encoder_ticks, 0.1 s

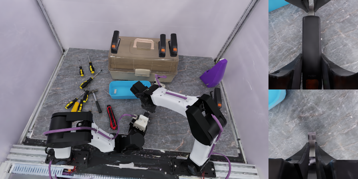R joints 45 105 71 -46 30 68, 284 -91 61, 45 -24 -86, -43 -90 2, 11. L joints -81 107 35 41 -52 -24, 186 -48 48, 87 -39 -32, -41 -91 -1, 29. Camera -127 -19 854, 55 3 -83, 7 -100 1
2562,3241,2850,1524,2394,2826,11,1130,3260,2450,2513,1451,1777,29

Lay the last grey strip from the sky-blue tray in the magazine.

2560,3248,2853,1523,2393,2822,0,1130,3260,2450,2513,1451,1777,0
